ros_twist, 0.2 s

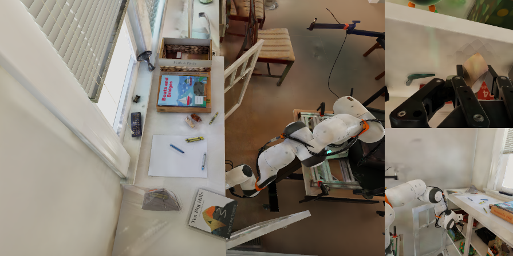R 715 327 -353, 65 24 -72, -33 94 2, 32. Camera 763 595 1024, 4 -46 -89, -100 -9 1

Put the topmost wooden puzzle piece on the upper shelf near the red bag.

twist: {linear: {x: 0.009, y: 0.005, z: -0.008}, angular: {x: 0.02, y: 0.00, z: 0.01}}
gripper: {position: 0.000}
